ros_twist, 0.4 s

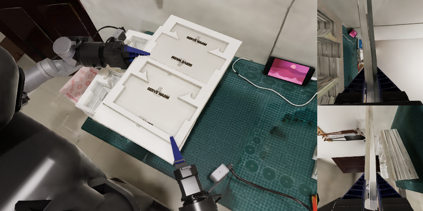R 218 -212 239, 75 67 2, -1 4 -100, 25. L 439 -8 251, 40 -91 -4, -1 -5 100, 27. Camera 105 -329 798, 31 33 -89, 47 -87 -16

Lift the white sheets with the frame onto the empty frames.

right_twist: {linear: {x: 0.045, y: 0.195, z: -0.003}, angular: {x: -0.01, y: 0.01, z: 0.09}}
right_gripper: {position: 0.000}
left_twist: {linear: {x: 0.026, y: 0.215, z: -0.004}, angular: {x: -0.02, y: -0.01, z: 0.09}}
left_gripper: {position: 0.000}
